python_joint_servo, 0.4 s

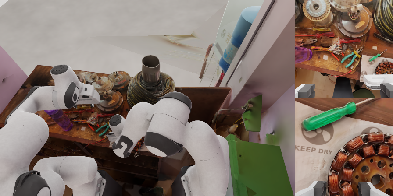R joints 72 27 -10 -137 7 159 100, 239 100 29, -1 -9 -100, 2 -100 9, 41. L joints -1 -39 0 -158 -1 120 45, 333 300 319, 2 -1 -100, -1 -100 1, 78. Camera -167 -43 1105, 56 0 -83, -3 -100 -2
right.servo_j([1.253, 0.469, -0.175, -2.389, 0.114, 2.767, 1.750])
right.gripper.move(0.041)
left.servo_j([-0.019, -0.676, -0.004, -2.753, -0.014, 2.091, 0.782])
left.gripper.move(0.078)

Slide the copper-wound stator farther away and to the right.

right.servo_j([1.246, 0.475, -0.169, -2.387, 0.117, 2.774, 1.745])
right.gripper.move(0.044)
